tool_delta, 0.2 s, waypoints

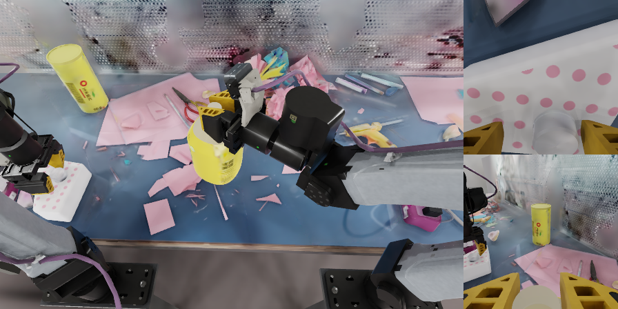R -46 315 336, -82 -1 58, 58 0 82, 25. L -423 498 306, 1 100 -1, -6 1 100, 53. Camera 566, -2 81 59, 100 2 0

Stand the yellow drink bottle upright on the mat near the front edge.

R487531435505502499475 L500501483498501499502
